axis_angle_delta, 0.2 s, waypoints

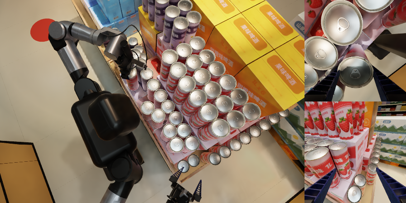R 245 -401 226, 88 40 -24, 42 -91 0, 103. L 244 268 214, 12 -12 -99, -72 -69 -1, 78. Camera 132 -195 1145, 14 25 -96, 87 -50 0

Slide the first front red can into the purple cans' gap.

left position: 0.0 1.4 -0.3; rotation: -0.34 0.75 0.56 0.6; gripper: 6.6
